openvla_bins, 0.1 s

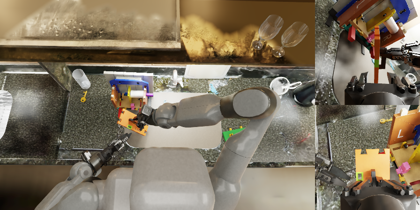R -129 82 1115, -56 14 82, 29 -89 35, 10. L -153 152 1107, 64 -56 53, 56 -15 -82, 47. Camera 1217, 1 -33 -94

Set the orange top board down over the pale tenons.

128 128 128 128 128 128 0 129 125 131 128 127 128 72
